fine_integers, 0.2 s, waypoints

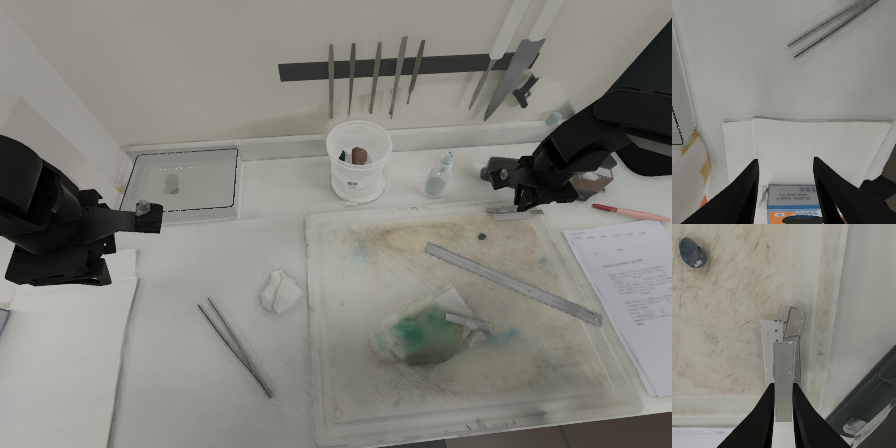R 553 -365 39, -1 0 -100, 100 6 -1, 13. L 377 325 177, -2 8 -100, -98 -21 0, 42. Base. Camera 219 27 543, 51 -2 -86, -2 -100 1
55344,-36501,3899,-21551,-22775,185,1306,37720,32466,17679,-23953,19439,1003,4249,0,0,0

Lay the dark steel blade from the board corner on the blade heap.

55519,-36576,3951,-21653,-22755,102,772,37718,32466,17676,-23954,19451,1009,4436,0,1,-4
